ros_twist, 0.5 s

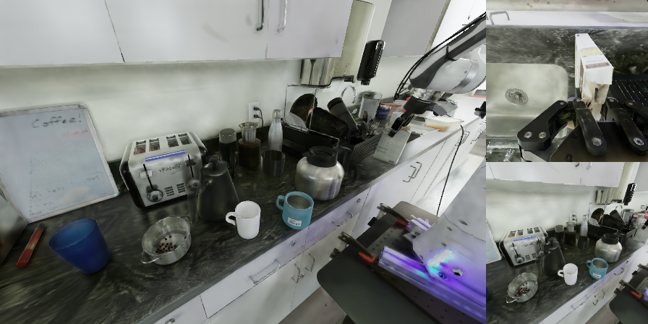R 336 -361 142, 27 -3 -96, 1 100 -2, 25. Camera 46 627 443, 75 -44 -49, -52 -85 -3

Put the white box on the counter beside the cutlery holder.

twist: {linear: {x: 0.000, y: -0.001, z: 0.000}, angular: {x: 0.00, y: 0.00, z: 0.00}}
gripper: {position: 0.066}
